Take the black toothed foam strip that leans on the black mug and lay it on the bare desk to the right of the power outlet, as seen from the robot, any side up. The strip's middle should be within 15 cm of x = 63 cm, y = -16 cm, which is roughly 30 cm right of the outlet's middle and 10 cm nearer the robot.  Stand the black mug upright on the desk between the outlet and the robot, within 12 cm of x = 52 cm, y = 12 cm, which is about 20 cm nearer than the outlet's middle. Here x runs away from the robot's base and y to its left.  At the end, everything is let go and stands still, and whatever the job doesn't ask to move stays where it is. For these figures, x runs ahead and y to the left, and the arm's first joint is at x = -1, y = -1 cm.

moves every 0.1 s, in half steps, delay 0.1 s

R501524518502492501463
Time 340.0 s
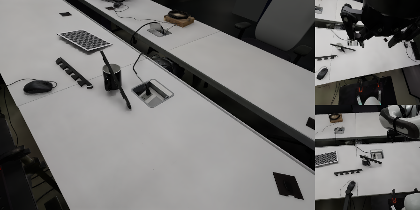C545 R464515338512596477445526579087e385438258

R502550534502482501463
R501568548503474500465
R501580554503468500476
R503582555503464500485
R506578555503462500495
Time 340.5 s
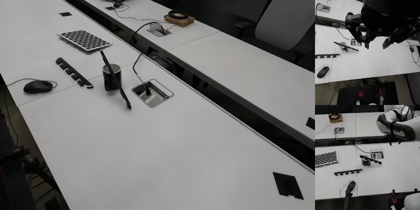C545 R463525345514597480436524573052e388438260

R507578553503458500500
R509576554503456500500
R506566548503460500500
R506566548503458500500
R507570550506454499500
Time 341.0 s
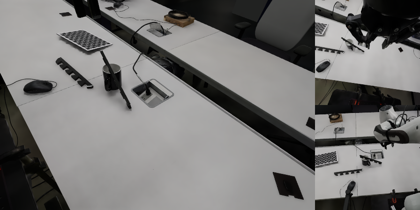C545 R464539355517598487421521557050e393438266

R506558542504460498500
R504562544504458498500
R506566548504456498500
R504554541503462500500
R504562544504460501500
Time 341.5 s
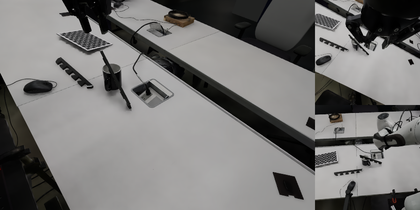C545 R464552363519598494409520536050e399439271

R506566548504456501500
R507554540504462498500
R506560542504460498500
R506566548506456499500
R504556541504462501500
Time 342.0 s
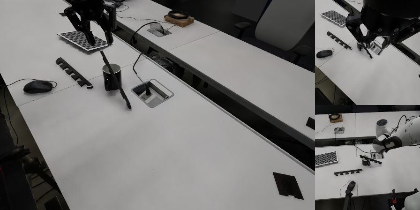C545 R464563371519598502403518514050e406441278

R504562544504460501500
R508568549506456499500
R510558546506462499500
R514564548506462499500
R517568553506460499500
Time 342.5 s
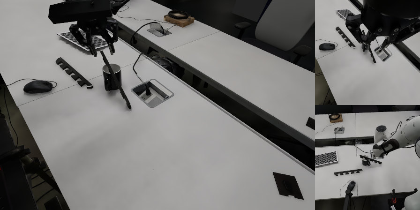C545 R463576378516598509402517491050e413445285

R520562553506462499500
R520570556506462499500
R521576559506462499500
R519576557506462499500
R519558547504472501500
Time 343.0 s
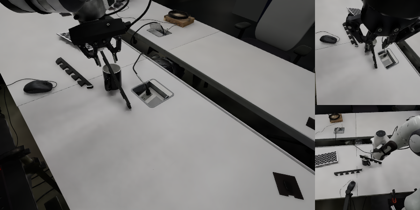C545 R463589385513598515406517469050e422451293

R520552543504476501500
R519542537504480498500
R519536535504482498500
R517532531504484498500
R517526528504486498500
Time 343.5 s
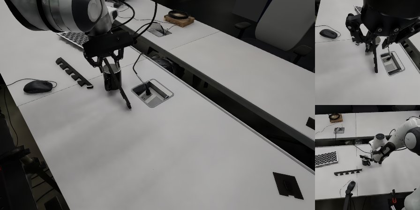C545 R464598389510598517411516458050e429458299

R519522525504488498500
R519520522504490498500
R517518521504490498500
R517518521504490498500
R517516521502490497500
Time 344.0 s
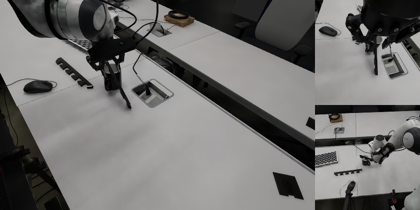C545 R464603391509598518413516453050e432462301

R517510518502492497500
R516504515502494497500
R516500512504496495500
R516498512504496495500
R514498511502496497500
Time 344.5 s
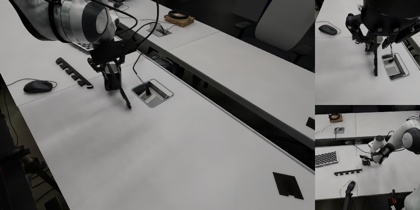C545 R465605392508598519414517452050e433463302

R511500509
R507500508
R504500505
hold
hold
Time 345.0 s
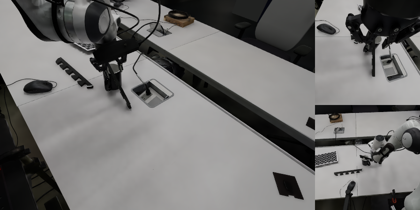C545 R466605394509598520415518450050e434464302

hold
hold
R500522503
R502540507
R502540507
R501544511502500501500
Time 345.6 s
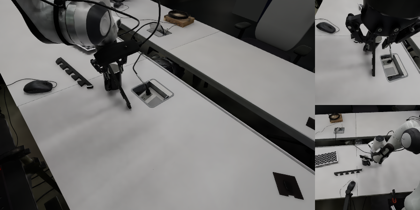C545 R467607394509598520416518450050e435465304

R503542512
R505536514
R505532514
R503526512
R501522511
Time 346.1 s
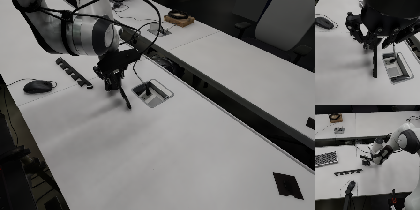C545 R467614395508598520416518448050e437471307

R503518510
R501514508
R501514508
R501514508
R501510508
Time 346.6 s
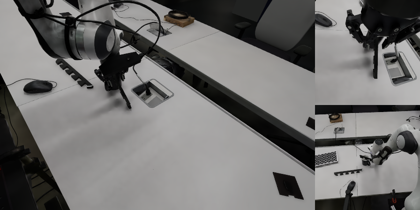C545 R468618396508598520417518448050e438473309

R501506506
R501502506
hold
hold
hold
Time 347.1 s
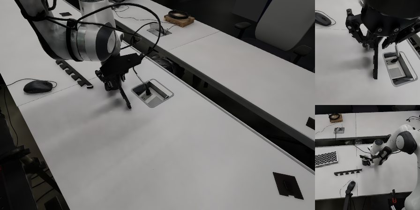C545 R468619396508598520417518448050e438474310

hold
hold
hold
hold
hold
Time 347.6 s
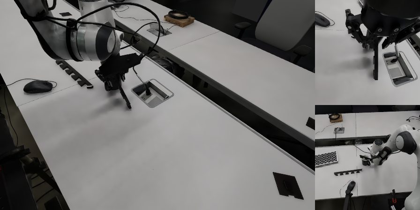C545 R468619397509598520415518450050e438474310

hold
R500500500500500500460
R500500500500500500460
R500500500500500500460
R500500500500500500463
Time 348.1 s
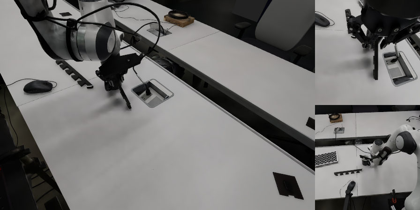C545 R468619397509598520415518450033e438474310

R500500500500500500472
R500500500500500500482
R500500500500500500491
R498500499500500500491
R500500500500500500491
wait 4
R496494495
R494486488
R492474484
R489462479
R487444477
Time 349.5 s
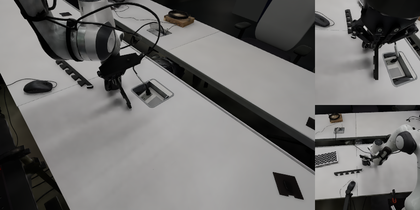C545 R468618397509597521415518450009e437474310

R487430475
R487412475
R487402470
R487422467
R486448466493498502491
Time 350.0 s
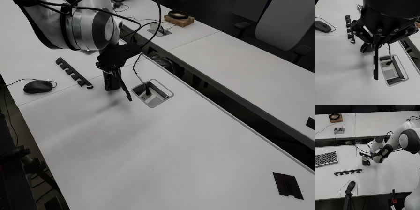C545 R468607398510597523415521451009e436468306

R484474465493498502491
R483488467494498505491
R485492471494498505491
R487490475495498504491
R491488478
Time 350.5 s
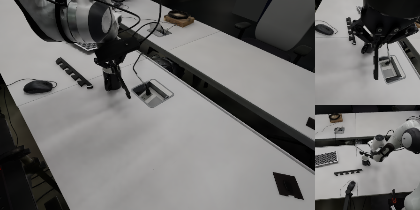C545 R467604396510597522415520451009e435465303

R494488485
R496492492
R498496496
hold
R502504501
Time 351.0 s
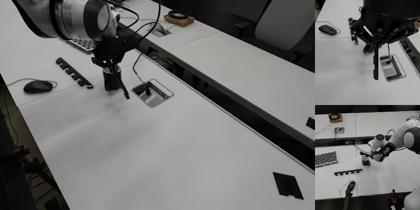C545 R466602394509597520416518450009e434463301

R502504504
R502504504
R502504504
R502504504
R502504504
R502504504
R502504504
R502504504
R502504504
R502502504
R502502504
R504502505
R504500505
R525498487
R546494467
R565492449498504499491
R570492438498508499491
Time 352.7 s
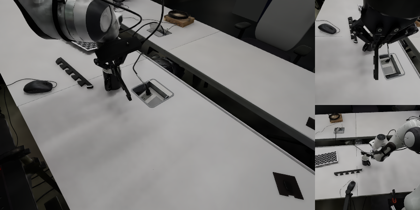C545 R470602391509598520415518450009e435463300

R567490433496510499491
R540490448496506499491
R537492445491514498491
R539492439488522496491
R547492432486528495491
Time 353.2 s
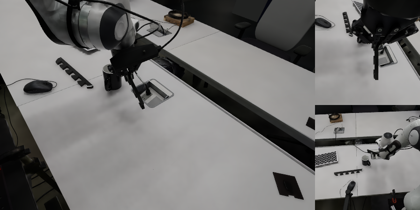C545 R484603382512598518412519456009e439463295

R555490429483534492491
R559488427480540490491
R548486441482534491491
R551488443482536491491
R558492441481540488491
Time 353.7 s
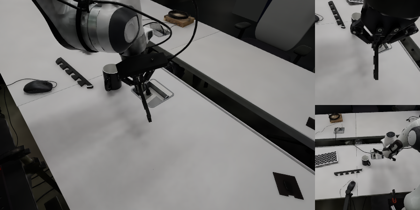C545 R495604370517598506406518472009e438462296

R548492451483534489491
R552496449481536488491
R556502447481540488491
R547504458484532491491
R554512456483534489491
